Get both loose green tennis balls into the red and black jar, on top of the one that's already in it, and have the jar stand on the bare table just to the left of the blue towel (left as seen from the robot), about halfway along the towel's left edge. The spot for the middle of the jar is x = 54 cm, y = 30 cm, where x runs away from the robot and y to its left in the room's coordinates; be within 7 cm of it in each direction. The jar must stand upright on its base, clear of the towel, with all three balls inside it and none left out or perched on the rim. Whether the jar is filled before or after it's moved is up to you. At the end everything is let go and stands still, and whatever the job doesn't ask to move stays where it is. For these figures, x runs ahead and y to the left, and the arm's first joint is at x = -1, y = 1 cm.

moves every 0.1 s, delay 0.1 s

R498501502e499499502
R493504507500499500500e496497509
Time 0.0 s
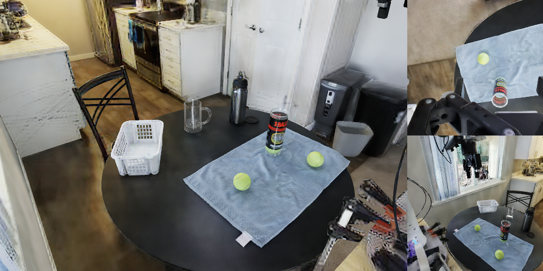C533 R618527426518598510412521456088e652453308

R485509515499498500500e492493519
R474515524499497501500e485489532
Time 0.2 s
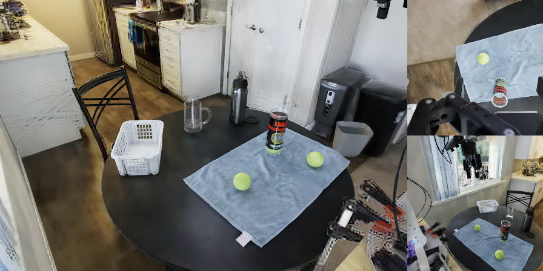C533 R617527427518598510413521456088e652452310

R462522533498495501500e478486546
R451530541497495501500e470484560
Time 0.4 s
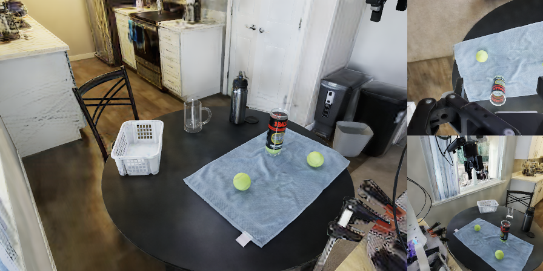C533 R614530430518598511414521454088e650451314

R441540547496494501500e461486573
R433551552495494502500e453490583
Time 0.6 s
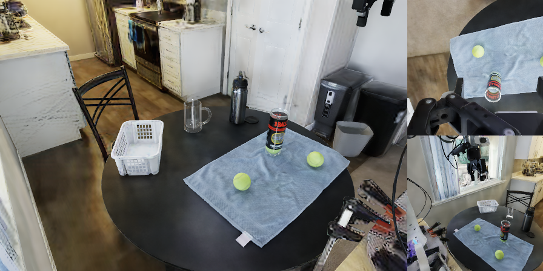C533 R606535436517598511416520450088e646449321

R426563553494493502500e446497591
R421575552493493502500e440506596
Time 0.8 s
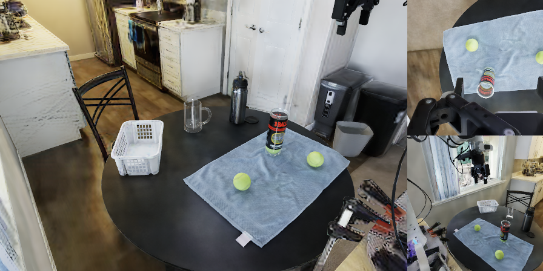C533 R597544442515598510417518447088e640448332

R417587549493493502500e435517598
R415599543493493502500e432529597
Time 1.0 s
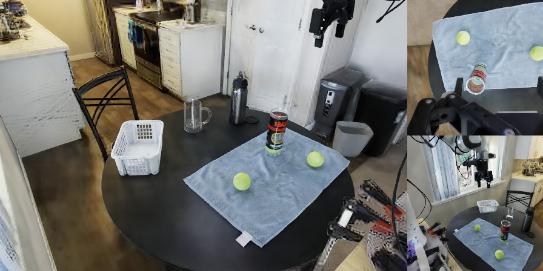C533 R585555448514599508419516443088e632449345

R438574531495495502500e449526571
R439581525495496502500e448535567
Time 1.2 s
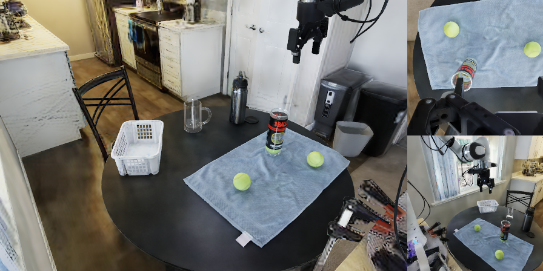C533 R574570452513599505422513439088e623452356

R439589520495496503500e446544564
R434606514495496503500e441556565
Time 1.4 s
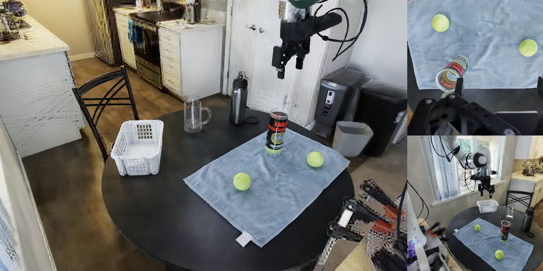C533 R568578454512599504423512438088e618456363

R433623505494495503500e437569565
R451594504495496502500e453556548
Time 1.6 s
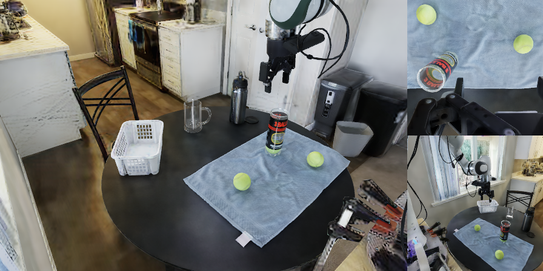C533 R557597454510599502425509435088e608465373

R455597499496497502500e455561543
R459597494496497503500e459565537
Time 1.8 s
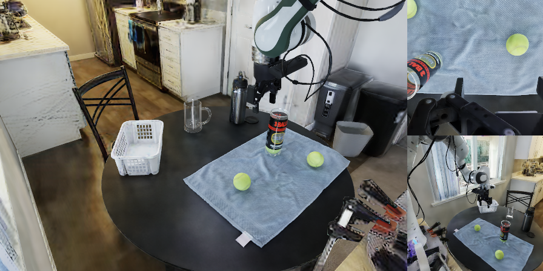C533 R551613453510599500426507433088e601473380

R460604486496498503500e460571533
R464609478496498503500e460576529
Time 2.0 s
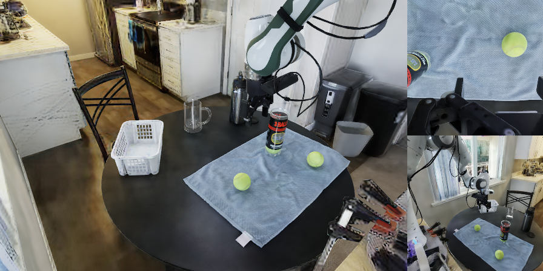C533 R546627450509600498427505431088e595482385

R471607475496498502500e464576523
R477595476496499502500e470571517
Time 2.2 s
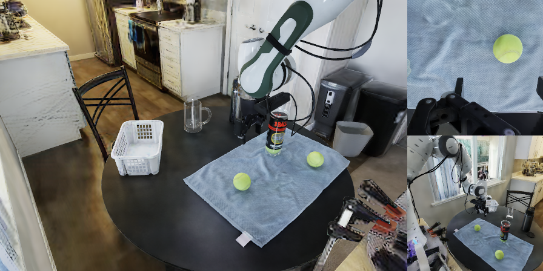C533 R542643445508600496429503430088e590492388

R483579480497500502500e478561512
R486559486e485548508
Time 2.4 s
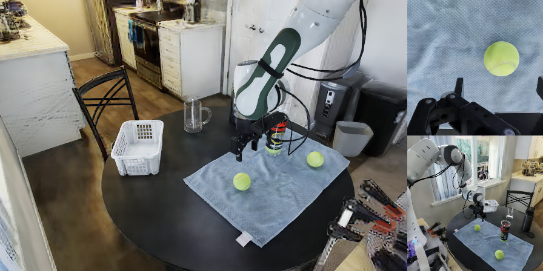C533 R541657440508599494429502429088e586501390

R489538493e491533505
R491519499e496519503
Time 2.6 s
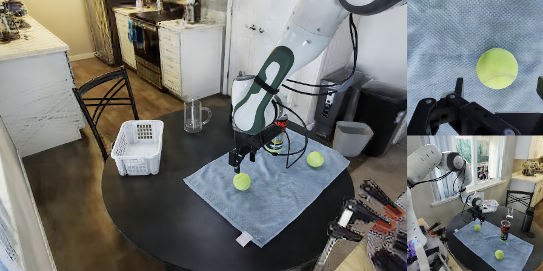C533 R540663439508599494430501429088e584506391

R492507503
R493500503
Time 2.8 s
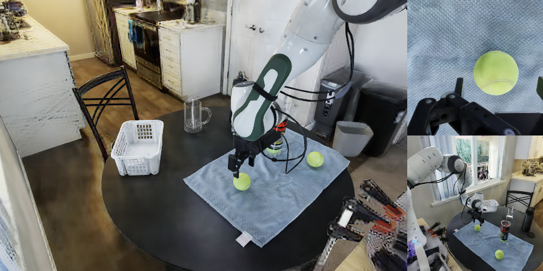C533 R539667438508600494430501429088e583509391

R495499502
R496500501
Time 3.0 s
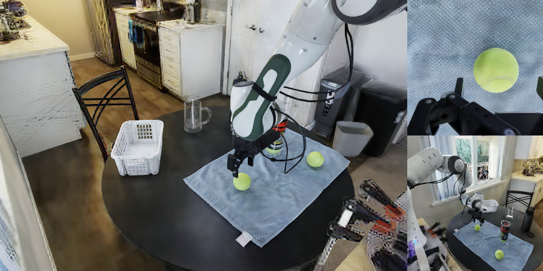C533 R539666439507600494430501429088e583509391

R497500500
R498501499
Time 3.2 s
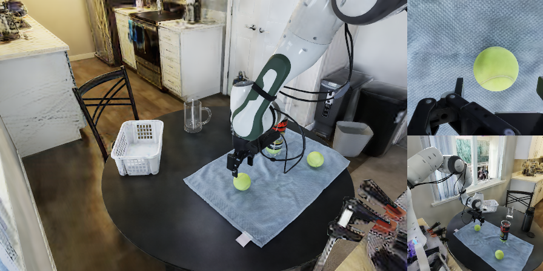C533 R539666439507600494429501429088e583509391

R499501499
hold
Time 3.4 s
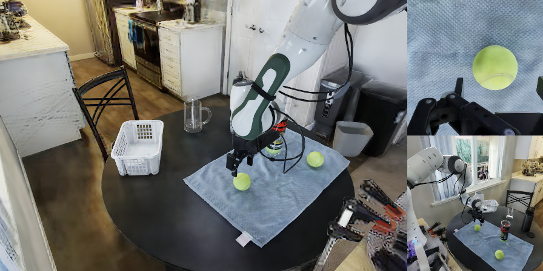C533 R538666439507600494429501430088e583509391

hold
hold
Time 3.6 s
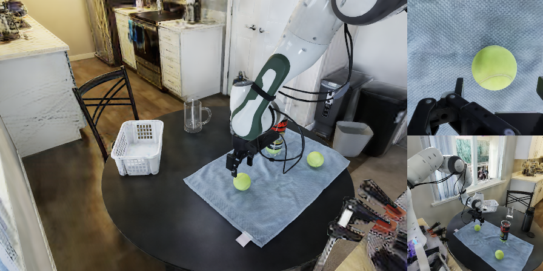C533 R538666439507600494429500430088e583510391

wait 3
R502514499
R503528498
R503538498
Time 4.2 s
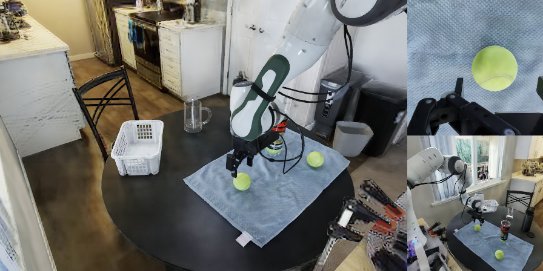C533 R538667439507600494429500430088e583511391

R502544498
R500536501
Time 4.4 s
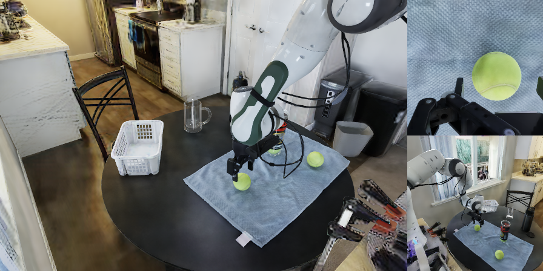C533 R540674437508599492428500430088e582516392

R497526503
R496514505
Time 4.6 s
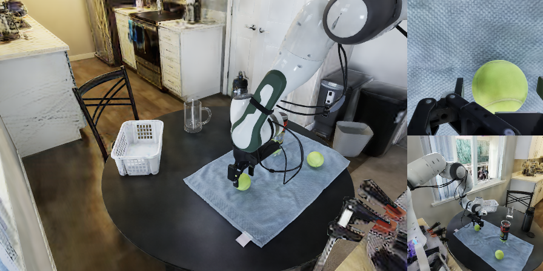C533 R540679436508599492428500430088e582520393

R495506506
R495501505
